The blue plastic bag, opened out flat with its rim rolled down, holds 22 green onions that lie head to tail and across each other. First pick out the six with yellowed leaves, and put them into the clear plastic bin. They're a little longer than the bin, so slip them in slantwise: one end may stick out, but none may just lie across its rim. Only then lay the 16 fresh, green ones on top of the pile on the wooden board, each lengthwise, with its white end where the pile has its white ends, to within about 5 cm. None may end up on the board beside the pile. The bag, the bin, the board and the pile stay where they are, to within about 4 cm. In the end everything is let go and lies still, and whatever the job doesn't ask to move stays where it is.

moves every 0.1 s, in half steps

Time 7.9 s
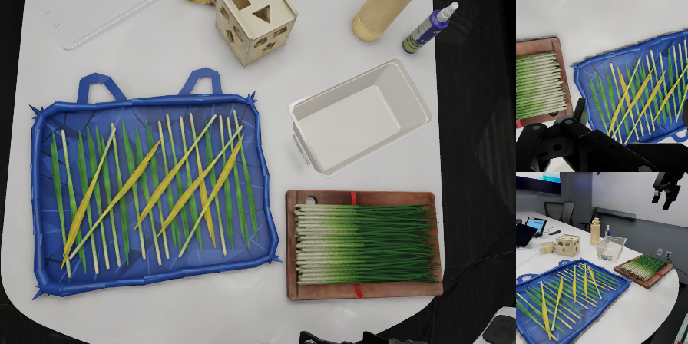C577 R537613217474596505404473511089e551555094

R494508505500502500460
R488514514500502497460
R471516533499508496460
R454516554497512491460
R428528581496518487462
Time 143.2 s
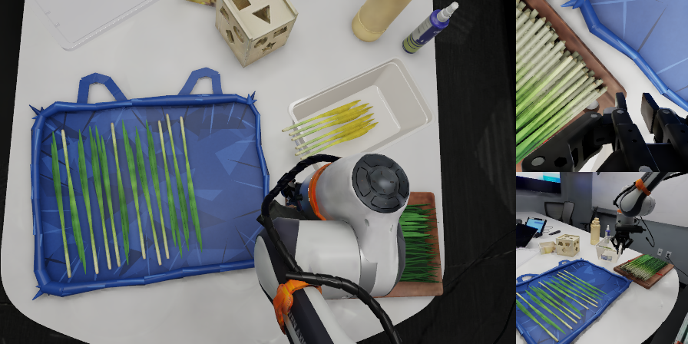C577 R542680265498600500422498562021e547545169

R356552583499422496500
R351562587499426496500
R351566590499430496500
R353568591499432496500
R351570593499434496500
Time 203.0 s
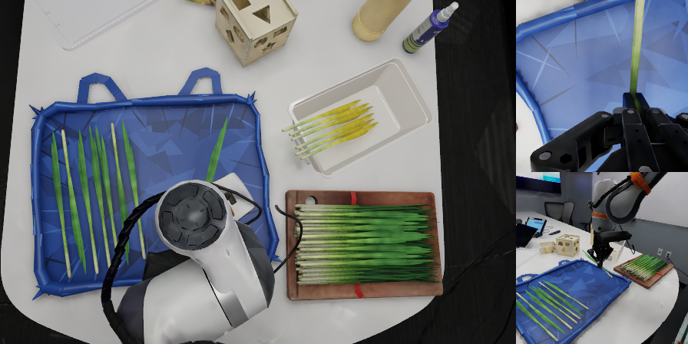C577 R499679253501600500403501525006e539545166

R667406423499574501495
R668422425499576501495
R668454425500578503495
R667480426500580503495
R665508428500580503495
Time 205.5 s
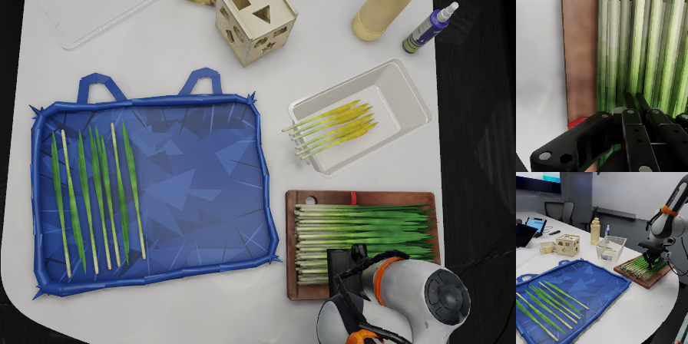C577 R580701228500600500499500600006e557544165

hold
hold
hold
hold
hold
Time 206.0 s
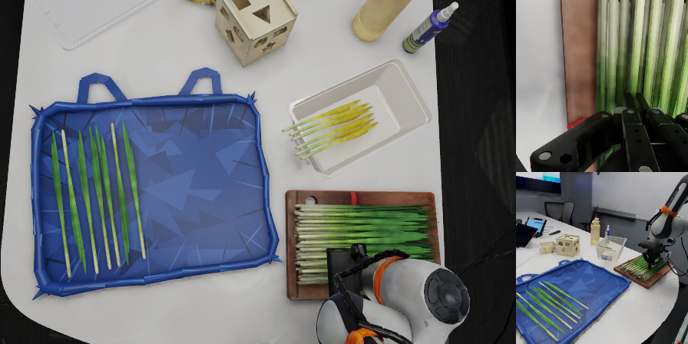C577 R580701228500600500499500600006e557544165

hold
R501498499500500500515
R500498500500500500515
R500488500500500500515
R500478500500500500512
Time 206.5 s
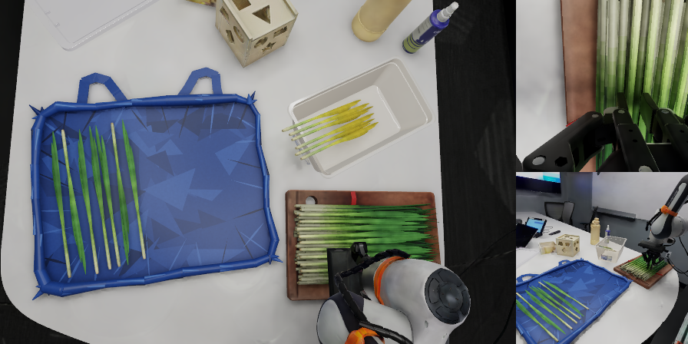C577 R580701229500600500498500600020e556544164

R490456501500496500500
R480436499500492500500
R449438507500478500500
R419446513500468500500
R380464522500452500500
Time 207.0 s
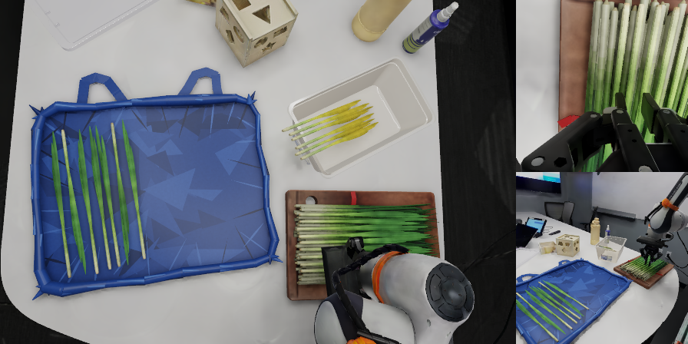C577 R574694232499600501488499599021e553542159

R353480525499442499500
R336490527497436500500
R331494530497432500500
R333496536497430500500
R335500540497430500500
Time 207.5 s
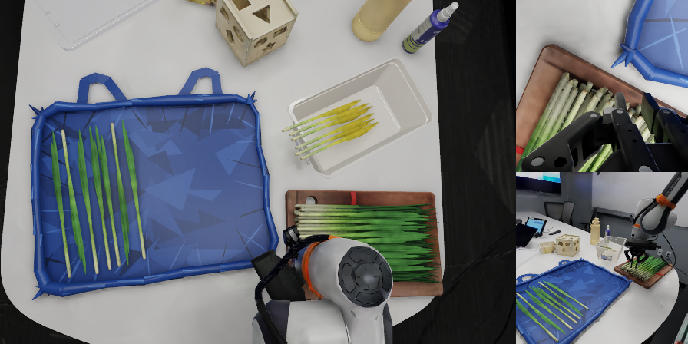C577 R544692239500600501448499586021e548542159

R336506541497430500500
R336510544496430498500
R337514546496430498500
R339516547494430497500
R340520549494430497500
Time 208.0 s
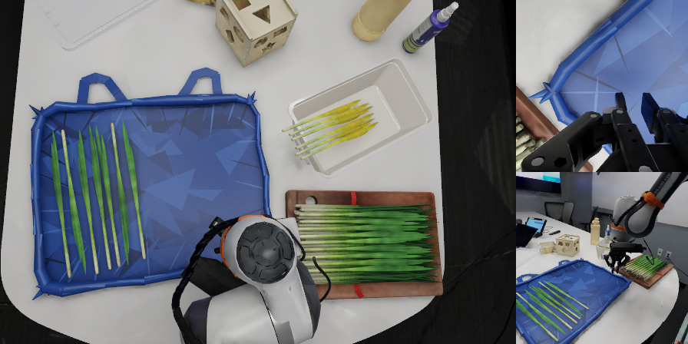C577 R512692246498600501416498555021e542545168

R341522550496428496500
R340526551497428497500
R338528553497428497500
R338528553496430496500
R340530554497430494500
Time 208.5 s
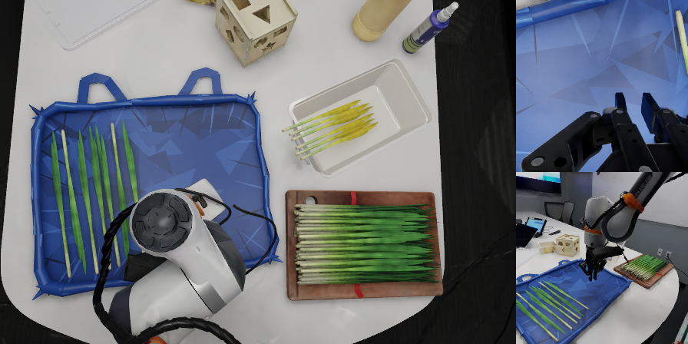C577 R481694254498600500401498512021e535552181

R355534550497436494500
R371540547499442496500
R408562537499458496500
R438582531500470494500
R470584520499482493500
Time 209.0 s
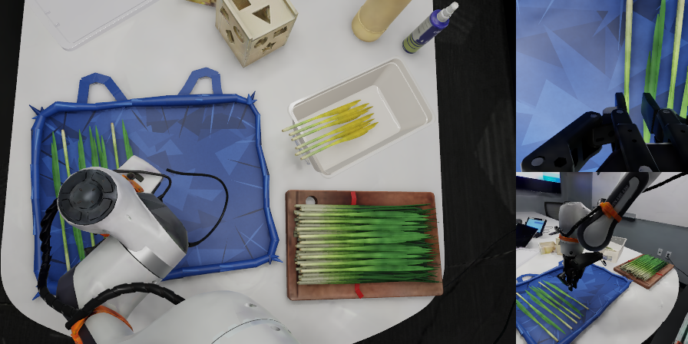C577 R460702260497600499402497483021e527563193

R488578514500490494500
R498554513503494494500
R501530513504496496500
R502514511506498495500
R501506510507498496500
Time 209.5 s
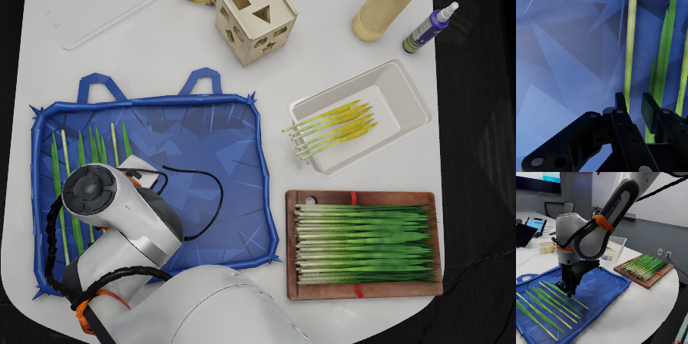C577 R459709261498600496402497480021e525569198

R504504507506498495500
R504506504506498495500
R504506504504498496500
R501504501
hold
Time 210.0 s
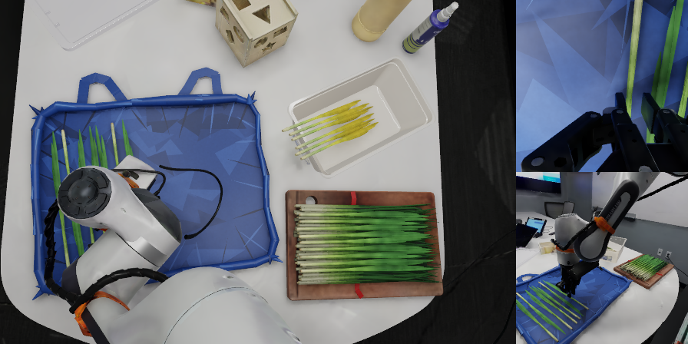C577 R459710261500600499402500478021e524569198

hold
hold
hold
R499506501
R497510503
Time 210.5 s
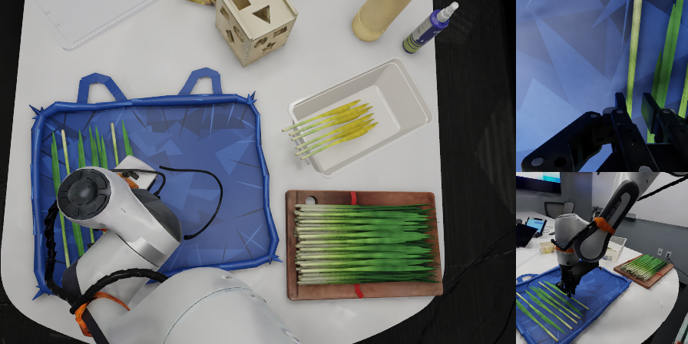C577 R459710262500600499402500479021e523569198

R497516503
R497522503
R497520503
R497520503
R497518503
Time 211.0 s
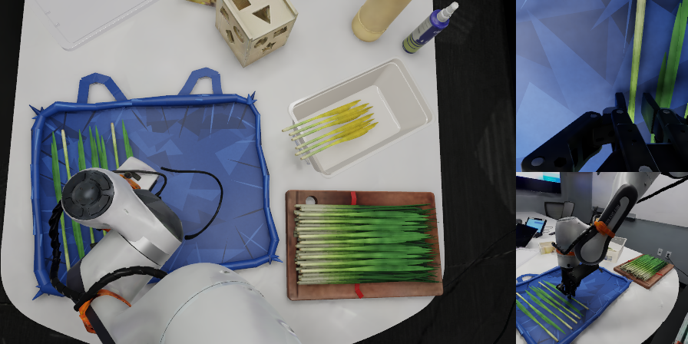C577 R460713261500600499402500479021e523571199

R497514500
R497512500
R497508500
R497506503
R497504503
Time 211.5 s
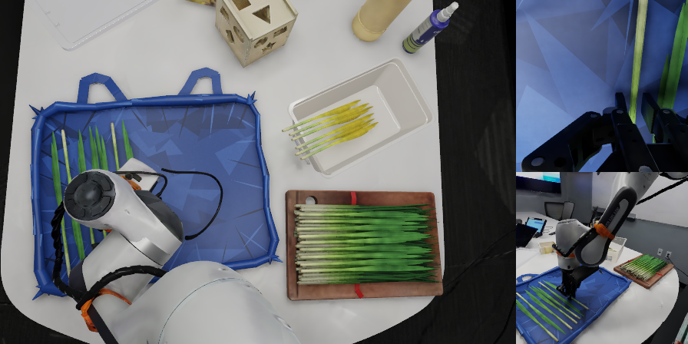C577 R459714261500600499402500479021e522571200

R497504503
R499504501
R499504501
R499504501
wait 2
R499504499500500500479
R499502499500500500479
R501502499500500500482
R504502499500500500493
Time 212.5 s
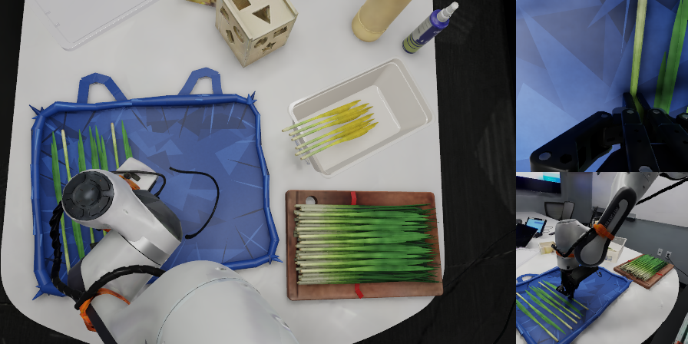C577 R459714262500600499402500479007e522571199

R504502499500500500494
R504502499500500500494
R504502499
R504502499
R504502499
R504502499
R504492499
R504480499
R507450499500502500495
R510420499
R537380496499514499495
R565348488497526500495
R601334476496540498495
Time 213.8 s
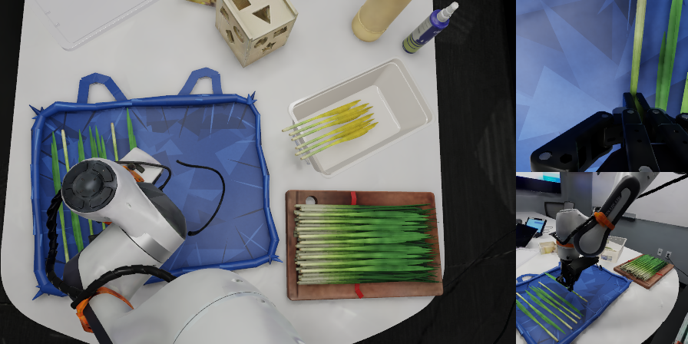C577 R463703266499600501401499487006e526566195

R629332465496548498495
R647340455494554497495
R653350450496558498495
R657362449496560498495
R659370450496562498495
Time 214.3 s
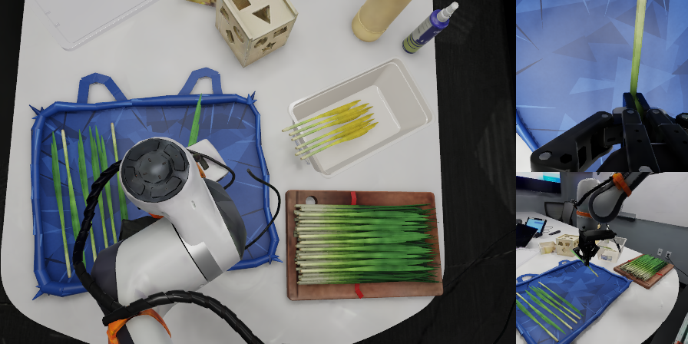C577 R488679267500600501402500522006e537550178

R662386450494564500495
R660396451496566501495
R663422452497570503495
R664444453497572503495
R663478454497572503495
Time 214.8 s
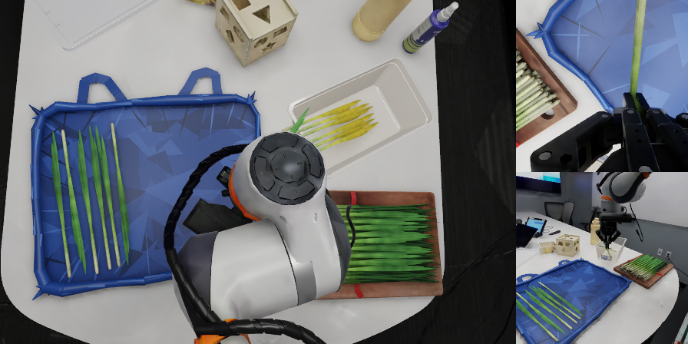C577 R521665265501600501421500561006e544543162

R659504456497572503495
R654528460496572504495
R648544468498570504495
R644556475501568504495
R639566482501568504495
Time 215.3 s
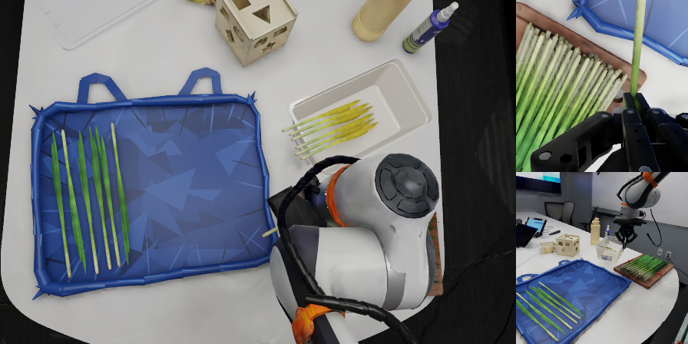C577 R553672261501600499456501590006e550543161

R635576486501566504495
R635584492501566504495
R615592494503558503495
R596598497501550504495
R552594500501532504495
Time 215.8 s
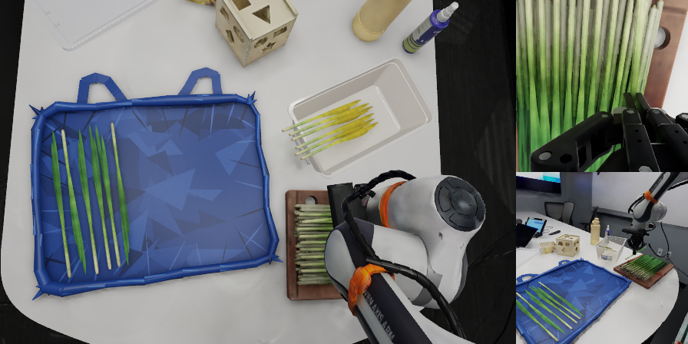C577 R579689258501600499492501600006e556546172

R521586505500520503495
R498564510500510503495
R488546514501506504495
R487522515
R487504515
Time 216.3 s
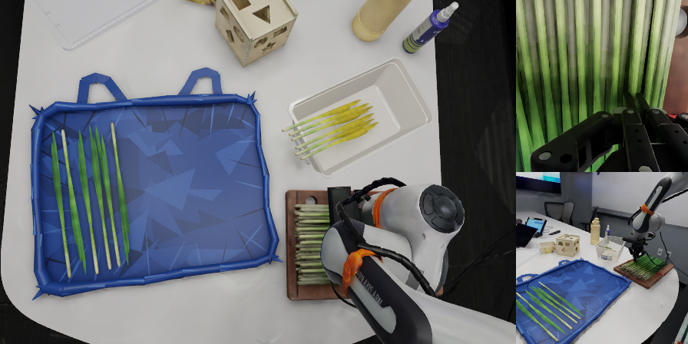C577 R583701257501600499498501600006e558551181

R487494515
R485492514
R484492512
R485492511
R487494509
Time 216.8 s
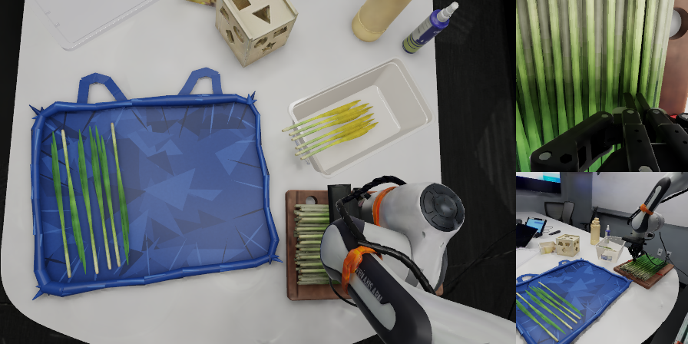C577 R582701258501600500499500600006e558551182

R489494505
R496496501
hold
R503498494
R503498494
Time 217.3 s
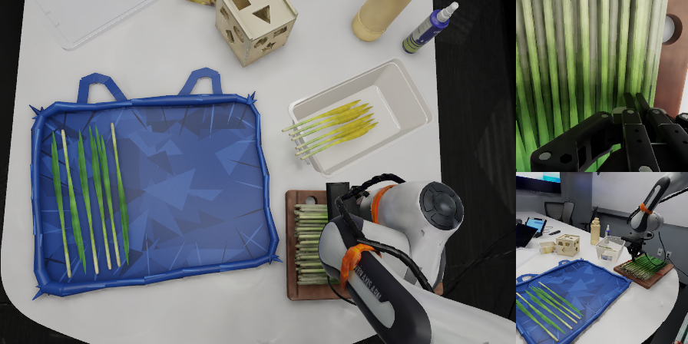C577 R581701259500600500499500600006e558551182

R502498496
R499498496
R497498497
R497498497
R497498497
hold
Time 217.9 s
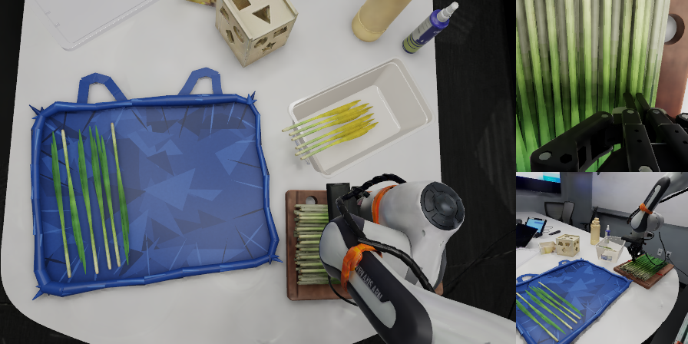C577 R581701259499600500498500600006e558551182

hold
hold
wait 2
R500496500500500500514
R500498500500500500514
R500488500500500500513
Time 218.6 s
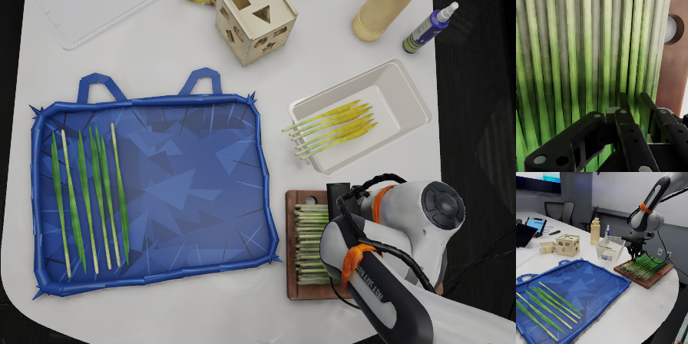C577 R581700259499600500498500600018e558551181

R500478500
R493448501500496500500
R486422502500494500500
R453402508501482499500
R425390513501472499500
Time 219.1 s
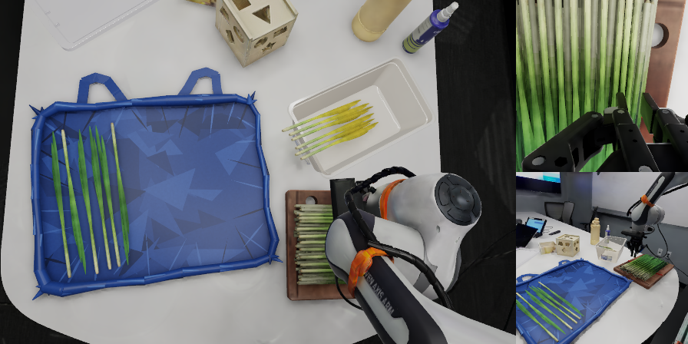C577 R577690260498600499494500600020e556548174

R390384518500458497500
R372384521500450497500
R359392525502444496500
R356404528502442496500
R353436531500440494500
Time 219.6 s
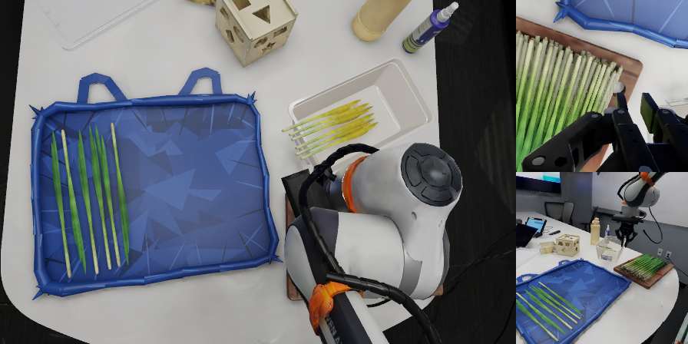C577 R551669265497600500464499593020e549543163

R352464535500438494500
R347502539500434494500
R346530543499434496500
R343556549499434496500
R343572554499434496500
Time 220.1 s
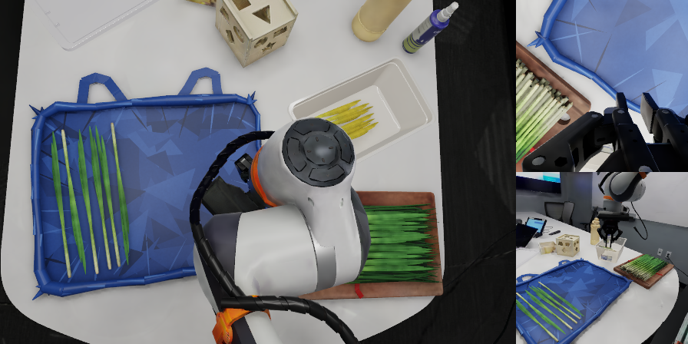C577 R520666268499600499429500571020e544544166

R342582560500434497500
R339588565501434499500
R338592570503436500500
R334596571503436500500
R331598571503436500500
